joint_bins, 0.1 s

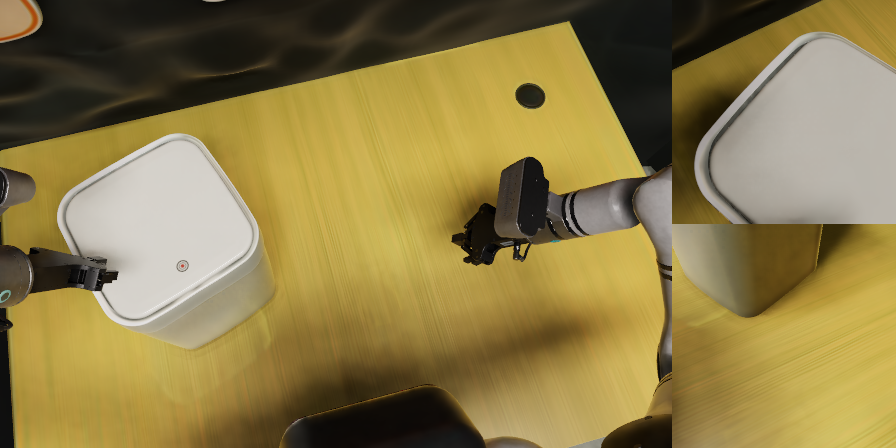R joints 15 89 -71 -100 -106 -102 131, 322 -238 170, 24 48 -84, 89 -45 0, 0. L joints -48 -45 88 95 76 100 -194, 349 235 358, 27 -27 -92, -52 -85 9, 0. Camera 114 11 977, 33 -8 -94, -25 -97 0

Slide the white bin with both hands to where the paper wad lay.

131 130 127 129 128 129 128 0 135 128 124 128 128 127 134 0
